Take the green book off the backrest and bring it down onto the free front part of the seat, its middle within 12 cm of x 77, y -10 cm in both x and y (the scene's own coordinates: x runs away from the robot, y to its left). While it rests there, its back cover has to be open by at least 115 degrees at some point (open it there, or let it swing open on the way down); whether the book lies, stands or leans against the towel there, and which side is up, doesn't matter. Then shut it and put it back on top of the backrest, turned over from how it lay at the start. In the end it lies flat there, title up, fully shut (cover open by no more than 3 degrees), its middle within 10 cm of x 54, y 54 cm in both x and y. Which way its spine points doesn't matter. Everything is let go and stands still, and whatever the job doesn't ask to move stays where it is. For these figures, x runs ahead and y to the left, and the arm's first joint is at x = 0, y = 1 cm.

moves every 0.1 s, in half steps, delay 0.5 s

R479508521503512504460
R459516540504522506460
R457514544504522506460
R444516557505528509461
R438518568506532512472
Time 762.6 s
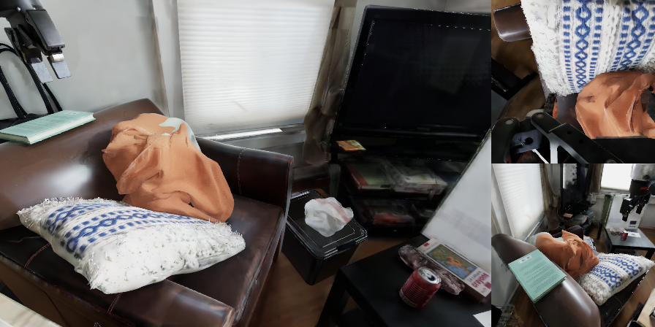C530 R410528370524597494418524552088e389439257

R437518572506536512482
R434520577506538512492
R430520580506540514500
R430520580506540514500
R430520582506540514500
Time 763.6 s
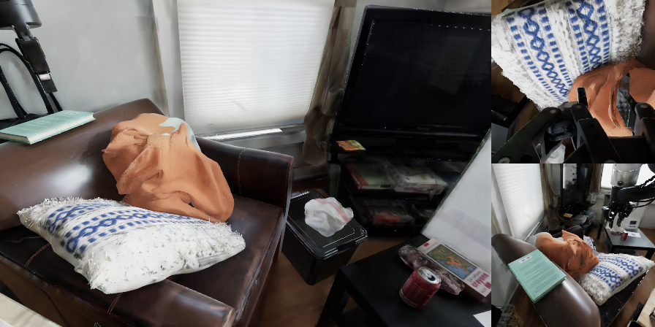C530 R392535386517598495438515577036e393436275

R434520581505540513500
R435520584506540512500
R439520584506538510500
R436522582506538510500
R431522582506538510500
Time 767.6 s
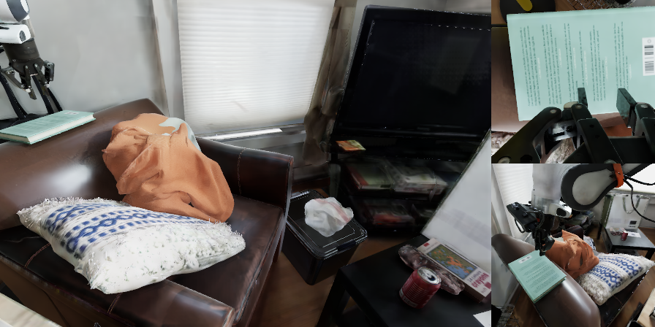C530 R334556446489598515541491591036e397460335

R502498496
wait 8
R478510514502506501500
R457524528503510504500
R436538545505514504500
R423552558505516507500
R422558565507516508500
R421560573509518509500
R421558575509518509500e432592545
R418556578509518509500e425598541
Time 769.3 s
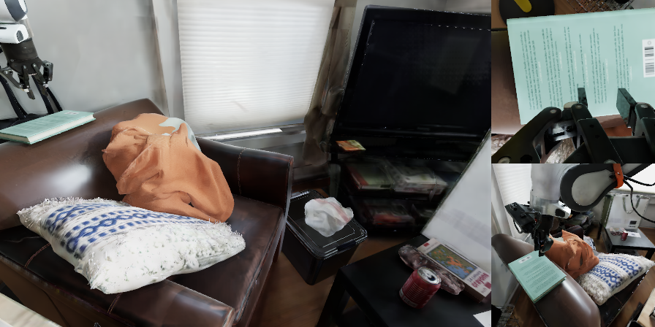C530 R332556446490598515543491590036e395461336

R434544564506514510500
R429546559506514512500
R430550562506516512500
R427556565505518513500
R438578555504514511500e440618524
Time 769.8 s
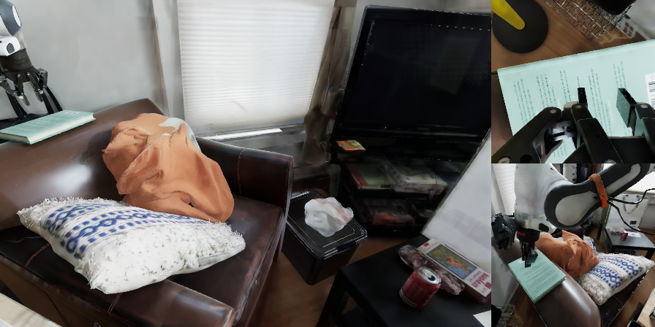C530 R320564454490598519552489585036e387471342

R453598542502510510500e445612518
R467588531501506507500
R488572521503502508500
R506558514503500508500
R530534506503500508500
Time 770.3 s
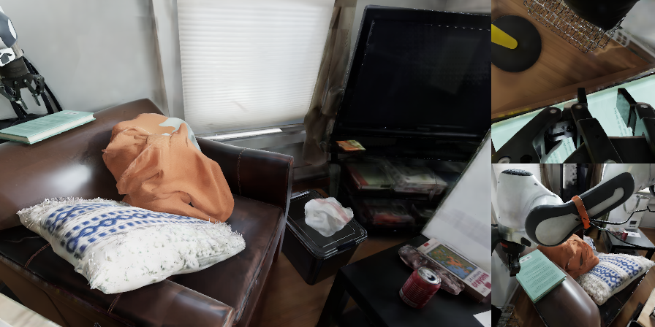C530 R309571462489597524559487579036e378484347

R545520495501500507500e508458488
R554510484501498507500e510438483
R559500475
R553498472
R558500468
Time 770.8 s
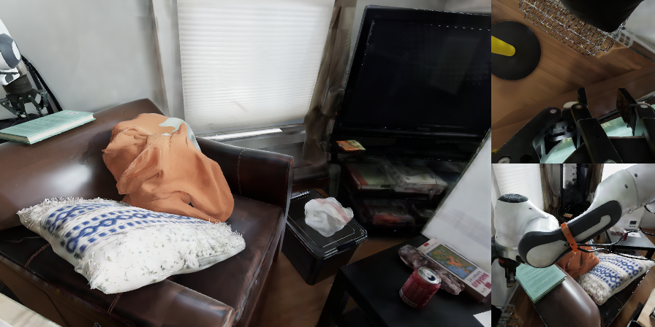C530 R306584465490596525563487577036e372495348

R556504467
R553506468e506448478
R551510469495498502500e503454479
R546510469
R543514472
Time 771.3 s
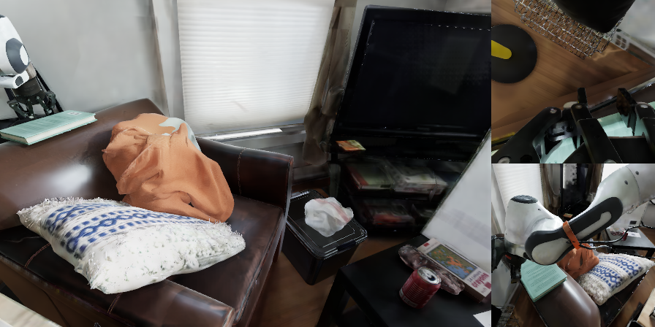C530 R312585466488595527563486576036e373490347

R541514471
R540516473
R537516474
R535518474
R529518476e501480489
